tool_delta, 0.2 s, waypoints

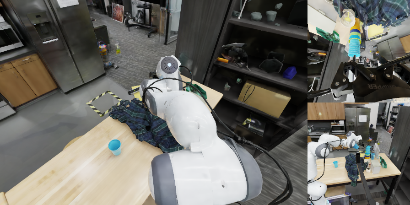R 55 534 721, -2 70 71, -100 -1 -2, 88. Camera 904, 1 73 68, 100 -1 0

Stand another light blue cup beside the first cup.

R464470548500501498501
